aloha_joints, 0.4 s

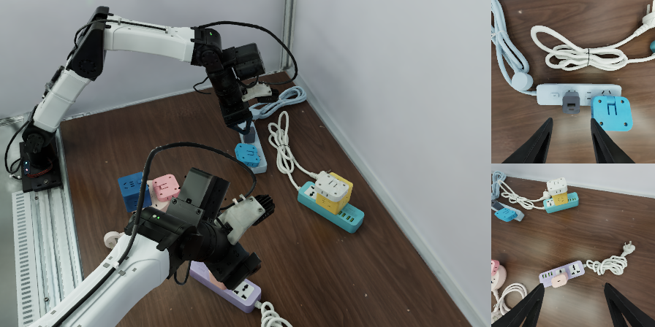R joints 42 92 81 -43 12 23, 339 -146 194, 57 21 -80, 27 -96 -6, 81. L joints -16 130 117 -59 -3 -6, 498 267 92, 30 -4 -95, -16 -99 -1, 53. Camera 185 -572 896, 24 64 -73, 94 -35 0
[-0.276, 2.263, 2.033, -1.032, -0.049, -0.099, 0.57, 0.730, 1.612, 1.406, -0.747, 0.216, 0.409, 0.86]

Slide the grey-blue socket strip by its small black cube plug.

[-0.272, 2.251, 2.022, -1.004, -0.044, -0.096, 0.56, 0.730, 1.613, 1.406, -0.747, 0.216, 0.409, 0.87]
